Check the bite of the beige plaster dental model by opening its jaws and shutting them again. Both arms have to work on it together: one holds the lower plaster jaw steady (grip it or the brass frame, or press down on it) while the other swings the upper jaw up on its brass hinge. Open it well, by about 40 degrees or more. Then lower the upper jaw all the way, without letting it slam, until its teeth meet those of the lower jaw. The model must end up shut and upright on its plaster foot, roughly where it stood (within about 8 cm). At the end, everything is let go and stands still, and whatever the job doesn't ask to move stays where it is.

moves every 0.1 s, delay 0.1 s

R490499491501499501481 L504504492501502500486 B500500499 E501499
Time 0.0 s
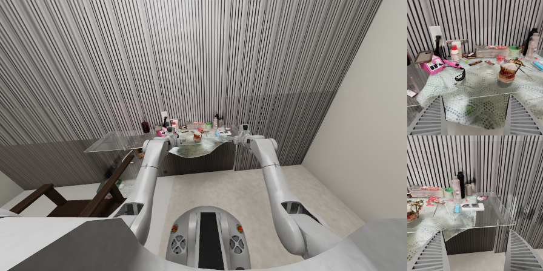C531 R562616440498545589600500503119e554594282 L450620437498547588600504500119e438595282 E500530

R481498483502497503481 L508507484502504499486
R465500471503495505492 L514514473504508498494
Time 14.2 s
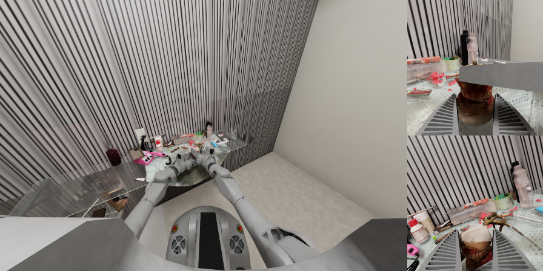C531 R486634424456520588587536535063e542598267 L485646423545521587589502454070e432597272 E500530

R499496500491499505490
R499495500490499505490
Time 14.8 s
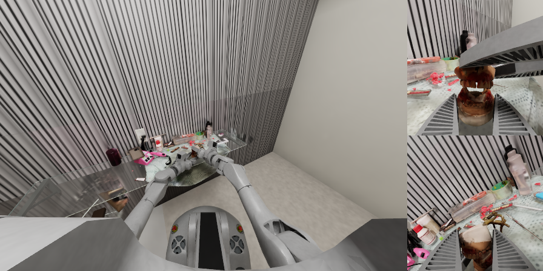C531 R487631425452533581581553527063e542596271 L485646423545521587589502454070e432597272 E500530

R499493501487499506490e504493521
R500493501487498506490
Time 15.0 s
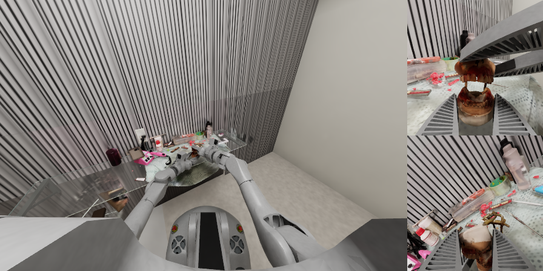C531 R487630425450537578578559522063e542595274 L485646423545521587589502454070e432597272 E500530

R499493502488498506490
R499494502489498506490
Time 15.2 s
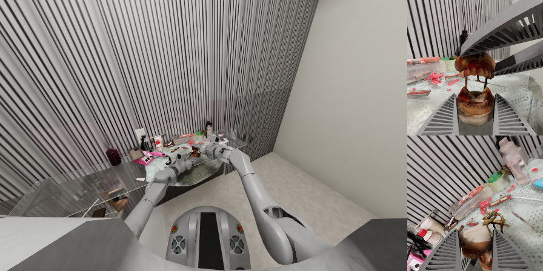C531 R488629425447542574575564517063e543593279 L485646423545521587589502454070e432597272 E500530

R499494503489499506490
R499494503489499506490
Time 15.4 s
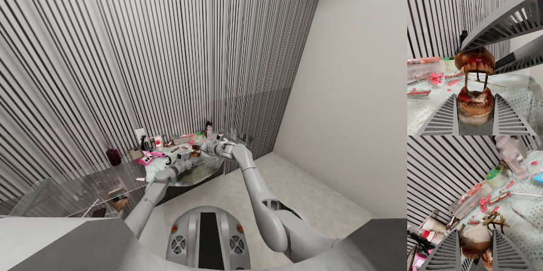C531 R488628426445545570572569512063e542590284 L485646423545521587589502454070e432597272 E500530

R499494503490499505490e504487523
R499494502491499505490e507488521
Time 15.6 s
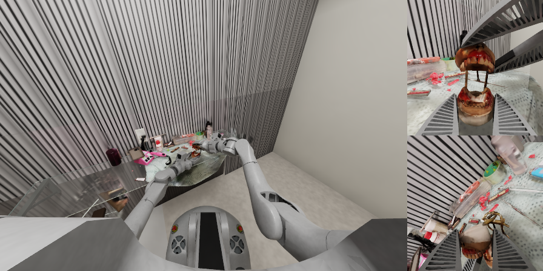C531 R488628426443547567569572508063e541588287 L485646423545521587589502454070e432597272 E500530

R500496502493499504490
R500496502493499504490
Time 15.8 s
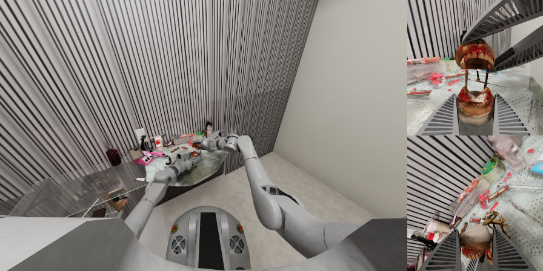C531 R488627427441550563566575503063e543585292 L485646423545521587589502454070e432597272 E500530

R500497502494499503490
R499497501496499502490
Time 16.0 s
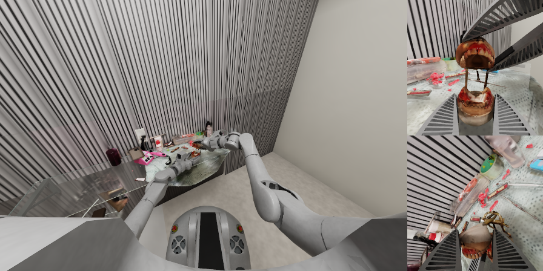C531 R488626427439551561564577499063e543583295 L485646423545521587589502454070e432597272 E500530

R499498501497499501490e509497507
R499498501e510500505
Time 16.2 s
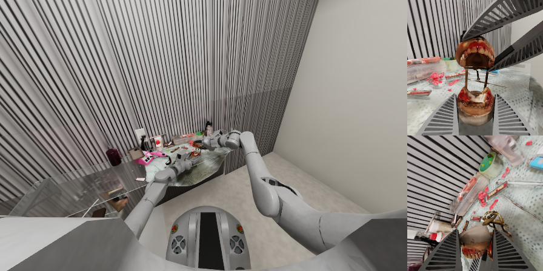C531 R488626427438552559563578498063e543582297 L485646423545521587589502454070e432597272 E500530

hold
L502500499
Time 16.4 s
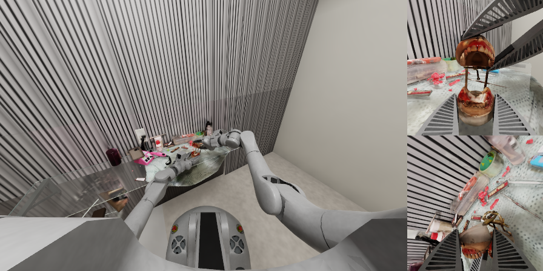C531 R488626427438552558563578497063e545581298 L485646423544521587589502454070e432597272 E500530

L502500499
L502500499
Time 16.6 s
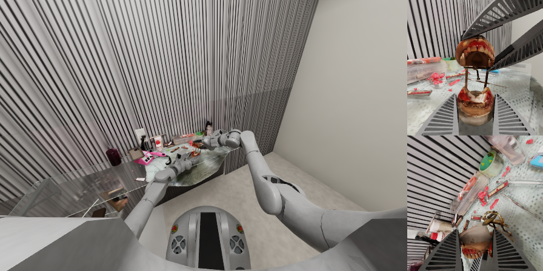C531 R488626427438552558563578497063e545581298 L485646423544521587589501454070e432597272 E500530

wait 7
R500500499502500499490
R499501499504501498490e505510491
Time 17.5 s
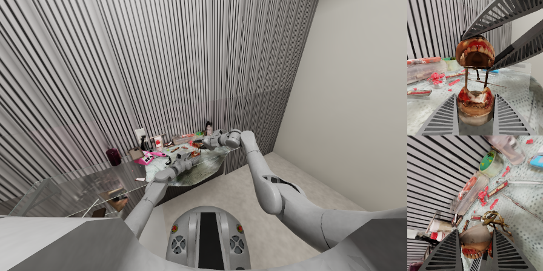C531 R488626427438553558563578497063e545581298 L485646423545521587589501454070e432597272 E500530

R499502499505501498490
R500503498506501498490
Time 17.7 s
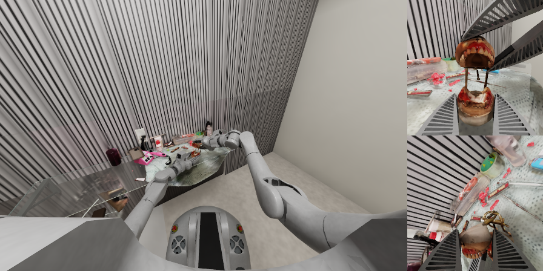C531 R488626427439552560565576500063e546584296 L485645423544521587589502454070e432597272 E500530

R500503498507500497490
R499503498508500496490
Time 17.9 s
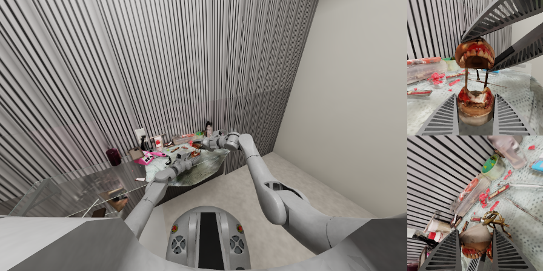C531 R488626427440550562566575503063e547586293 L485646423544521587589502454070e432597272 E500530

R499504497509501495490
R499504497510501495490
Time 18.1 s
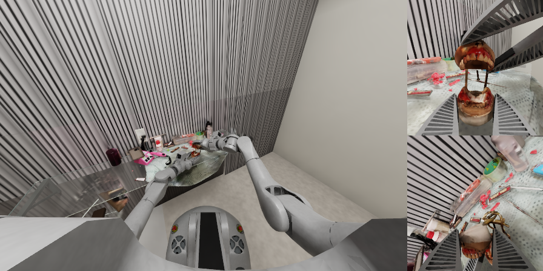C531 R487627426442549565569572507063e547589290 L485646423544521587589502454070e432597272 E500530

R499505497510501495490
R499505497510501495490
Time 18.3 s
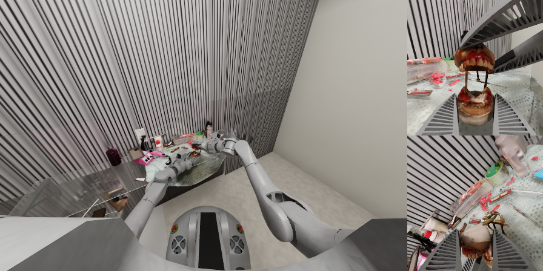C531 R487628426444546569572569512063e548591286 L485646423544521587589502454070e432597272 E500530

R499505497511501495490
R499506497512501494490
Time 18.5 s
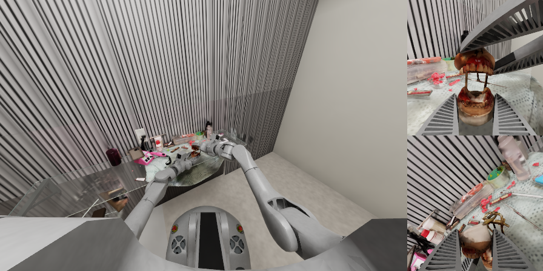C531 R487628426446544571574566515063e549593283 L485646423544521587589502454070e432597272 E500530

R499506497512501494490
R499506497512501494490
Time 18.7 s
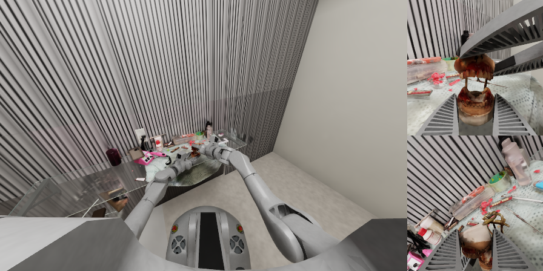C531 R487630425449539576577560521063e550596278 L485646423544521587589502454070e432597272 E500530

R499506497512500494490
R499506497512500494490
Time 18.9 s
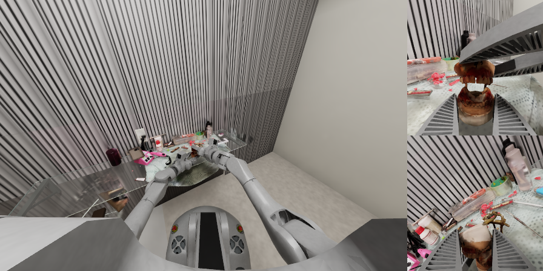C531 R486630425451535580580554525063e551598274 L485646423544521587589502454070e432597272 E500530

R499506497512501494490
R499506498511501494490
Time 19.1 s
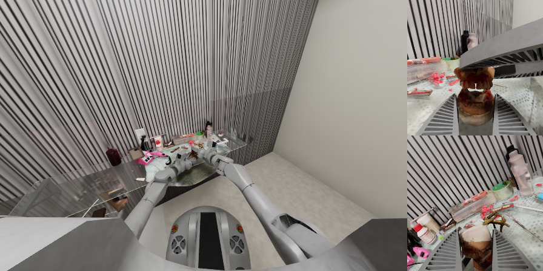C531 R486631425453530583582548530062e551599272 L485646423544521587589502454070e432597272 E500530

R499506498510500495490
R499506498510500495490
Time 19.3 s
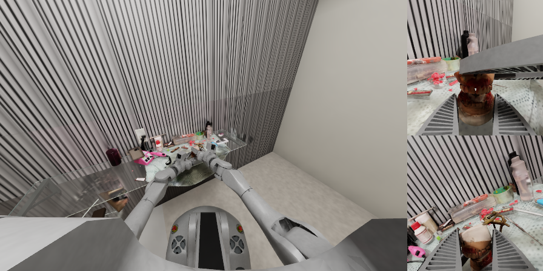C531 R486632424454526585584543532062e551599270 L485646423544521587589502454070e432597272 E500530

R499505498509500495490
R499505499508501495490
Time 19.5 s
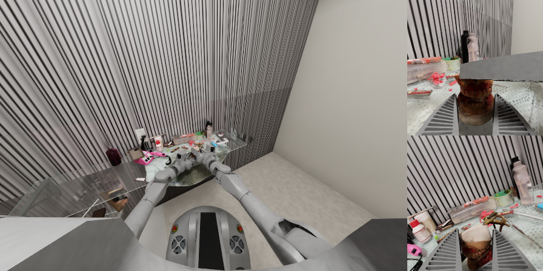C531 R486633424455523586586538535062e551599269 L485646423544521587589502454069e432597272 E500530

R499505499507501496490
R498504499507500497490
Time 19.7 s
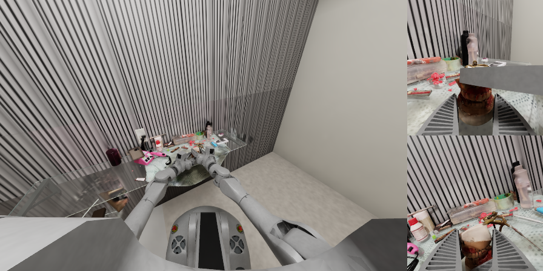C531 R486634424457518588587533536062e550599269 L485646423544521587589502454069e432597272 E500530

R498504499505500497490
R498503499504500497490
